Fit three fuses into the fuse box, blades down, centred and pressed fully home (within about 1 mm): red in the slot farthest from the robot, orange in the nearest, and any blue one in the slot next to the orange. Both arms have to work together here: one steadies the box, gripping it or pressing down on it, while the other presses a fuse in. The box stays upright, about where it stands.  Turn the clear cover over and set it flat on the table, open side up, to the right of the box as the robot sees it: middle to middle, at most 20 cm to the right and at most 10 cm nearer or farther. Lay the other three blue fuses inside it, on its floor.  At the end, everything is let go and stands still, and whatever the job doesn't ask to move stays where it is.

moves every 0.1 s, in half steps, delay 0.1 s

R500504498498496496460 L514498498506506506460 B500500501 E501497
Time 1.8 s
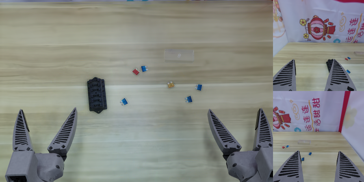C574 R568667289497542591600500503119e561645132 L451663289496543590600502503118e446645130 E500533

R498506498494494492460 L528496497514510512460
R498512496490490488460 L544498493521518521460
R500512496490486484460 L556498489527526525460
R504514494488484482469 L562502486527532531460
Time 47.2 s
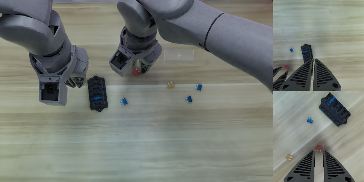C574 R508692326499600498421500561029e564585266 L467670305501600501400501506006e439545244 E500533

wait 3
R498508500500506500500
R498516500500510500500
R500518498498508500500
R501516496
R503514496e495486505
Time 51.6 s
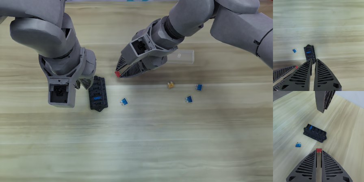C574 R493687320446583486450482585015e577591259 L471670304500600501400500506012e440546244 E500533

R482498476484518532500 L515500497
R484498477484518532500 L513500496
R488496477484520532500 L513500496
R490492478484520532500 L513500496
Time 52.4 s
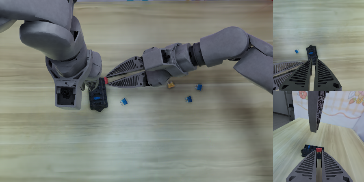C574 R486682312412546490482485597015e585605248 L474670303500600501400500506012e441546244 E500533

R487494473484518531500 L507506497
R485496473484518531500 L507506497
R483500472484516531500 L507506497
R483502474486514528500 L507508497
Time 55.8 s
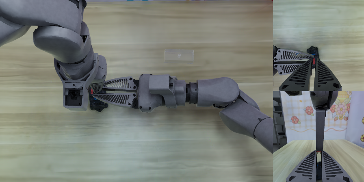C574 R476678303401510504504500600015e585621236 L476676303500600499400500506013e440553246 E500533

L502500500500502500495
L500502502500500500495
L498502500500500500495
L500500500500500500495
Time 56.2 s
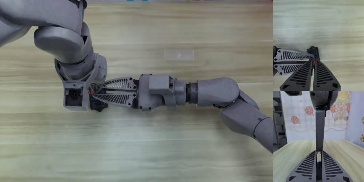C574 R476678303401511504504500600015e585621236 L476676303500600499400500506006e440553247 E500533

L500500502500500500495
hold
hold
hold
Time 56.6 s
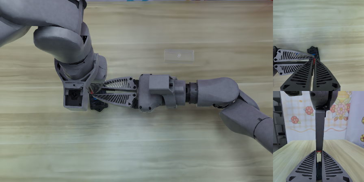C574 R476678303401510504504500600015e585621236 L476676303500600499400500506004e440553247 E500533

R500502500500500498514 L500500500500500500508
R500504500500498498508
R502510502501498494500 L500498500
R501512506501498494500
R501510506501498494500
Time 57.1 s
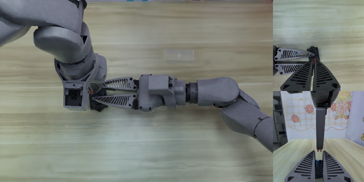C574 R477680303401513503503500600024e585621237 L476676303500600499400500506004e440553247 E500533

R501512506501498494500 L500496500
R501512506502498492500 L498494500
R501514504502496492500 L498494500
R501510506501498494500 L498496498
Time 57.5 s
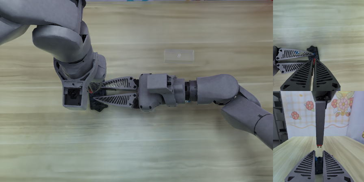C574 R477683304401517501501500600024e585620238 L476676304500600500400500506004e440553246 E500533

R499506504 L500498498
hold
hold
hold
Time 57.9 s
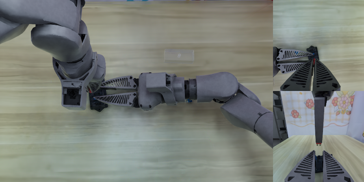C574 R477684304402519501501499600024e584620238 L475675303500600500400500506004e440553246 E500533

hold
hold
R501502504501498496495 L499500504500520500500
R500506510500496492495 L500500508500540500500
R500504510500496492495 L503504507498548500500
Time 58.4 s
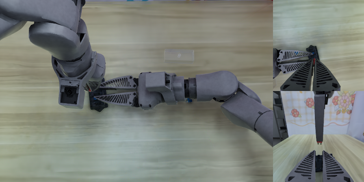C574 R477684305402521500500499600020e584619239 L475674305500600500401500515004e442554246 E500533

R499502506501498494495 L505508505498548500500e550540495
R500502502501498496495 L504512503498546500500e547506487
R500502502500500498495 L505510507496548499500
R500502500500500498495 L503500517498556500500e577504470
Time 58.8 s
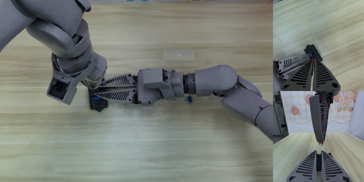C574 R477685306403524499498499600012e584618240 L475676307500600501410500543004e451559245 E500533

R500502500500500500495 L504494521498564502500e568506472
R500500502500500500495 L503490525498574502500e549498479
R500502500500500500495 L504488523498580502500e527490485
L503490515495584503500e510484492
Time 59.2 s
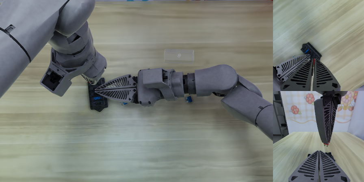C574 R477685306403525499498499600000e584617240 L475677311501600502423500563004e457560243 E500533

L502492511495582503500
R500502502 L505502507496568501500
R500504500500500500509 L506508513498554500500
L502524511500546500500
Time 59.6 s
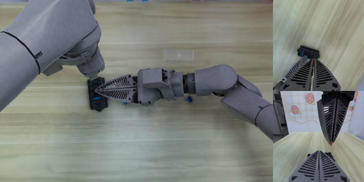C574 R477686306403525499498499600000e584617241 L475677314500600500462500592004e458557242 E500533

R500504500 L503540505500542498500e471506515
R500506500 L500540498498528498500e471512515
R500508500 L497538493498514500500
R500506500 L499524494
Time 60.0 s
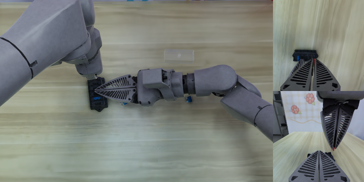C574 R477686306403525499498498600000e583618241 L475683316501600501485500599004e454559244 E500533

R502506500 L501510496
R502506500 L500504500
R502506500
R502506498
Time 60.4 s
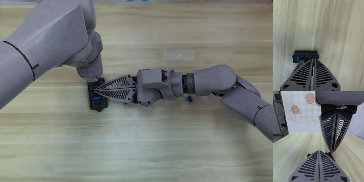C574 R477686306403525498498498600000e583618241 L475685316501600500486500599004e454560244 E500533

R502506498
R502506500
R502506500
R502506498
R502506498
R502504500
R502504500
R502504500
R502506500
R502506500
R502504498
R502502498
hold
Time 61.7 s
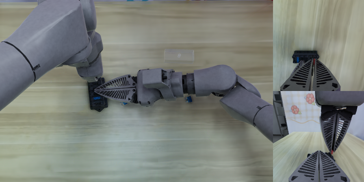C574 R477686306403525499498499600000e583618241 L475685316500600500487500599004e454560244 E500533

hold
R500504500
R500504500
hold
R502500500
R502498500
L499504504
L499506504
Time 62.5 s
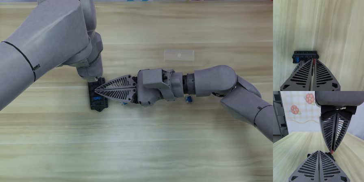C574 R477686306403525499498499600000e583618240 L475685316500600500487500599004e454560244 E500533

R500500500 L502510500
L500510498
R500502500 L500508500
L500508500
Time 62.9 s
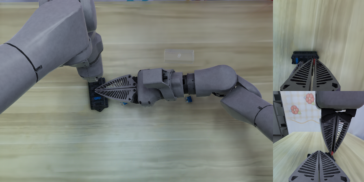C574 R477686306403525499498499600000e584618240 L475686316500600500487500599004e455562244 E500533

L500508500
L500510502
L500510502
L500508500
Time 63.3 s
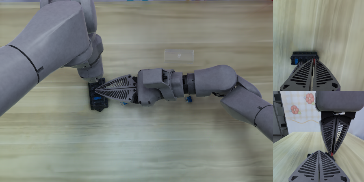C574 R477686306403525499498499600000e584618240 L475688316500600500487500599004e455563244 E500533

L500506502
L500506502
L500508502
L500506502
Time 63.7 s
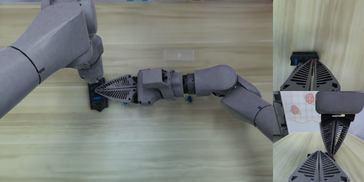C574 R477686306403525499498499600000e584618240 L475689316500600500487500599004e455564244 E500533

L500504502
L500500502
L500498502
R500500498 L500496502
L500498502
hold
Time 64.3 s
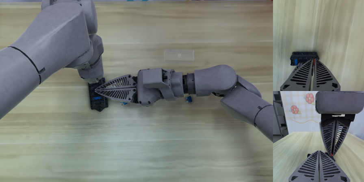C574 R477686306403525499498499600000e584618240 L475689316500600500487500599004e455564244 E500533

L500504502
L500506500
L500508502
L500500500
hold
L500498500
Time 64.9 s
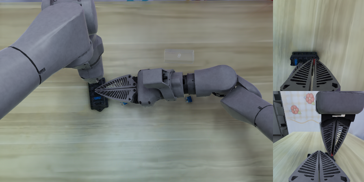C574 R477686306403525499498499600000e584618240 L475689316500600500487500599004e455564244 E500533

R500502500
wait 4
R500502500500500500490 L500500500500500500514
hold
hold
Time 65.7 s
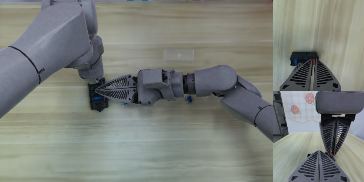C574 R477686306403525499498499600000e584618240 L475689316500600500487500599011e455563244 E500533

L500502498498500500494
L500502498498500500493
L500502500500500500495
hold
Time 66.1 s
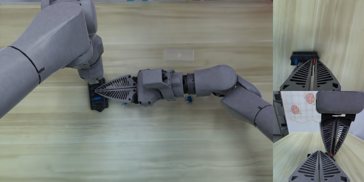C574 R477686306403525498498499600000e584618240 L475689316500600500487500599007e455564244 E500533

hold
hold
R500490502 L500494502
R500480502 L500488502
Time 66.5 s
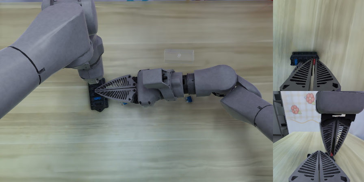C574 R477686305403525499498499600000e584618240 L475689316500600500487500599007e455563244 E500533

R510470502 L500478500
R519464506 L500472498
R515476505 L498480500
R506488503 L498492500
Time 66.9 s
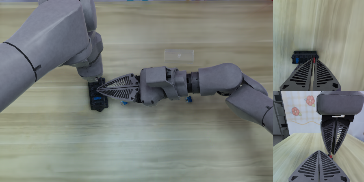C574 R479682305403525499498499600000e587615240 L475685316500600500487500599007e455561244 E500533

R500494502
R500494502
R498496502
R498496502
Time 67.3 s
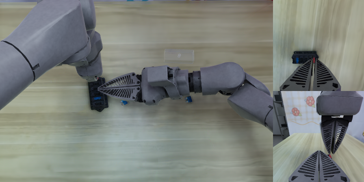C574 R480681305403525499498499600000e588614240 L474684316500600500487500599007e454560244 E500533

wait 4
R506500501500500500530 L502496498
R512498502500500500530 L503494496
R521500506505498497521 L501492496502486498500
R526500511511496494500 L501492496505474495500
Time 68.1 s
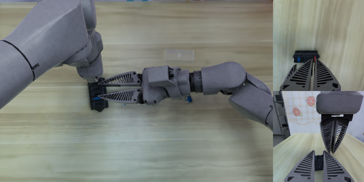C574 R481681305403526498497499600027e588613240 L475684315501600500485500599007e454558244 E500533

R534502515528486483500 L495490493505464495500
R540504516539480475500 L491488492505460495500
R544498525542476473500 L489488492505460497500e449482511
R544498523542474473500 L487490491503462496500e449490511
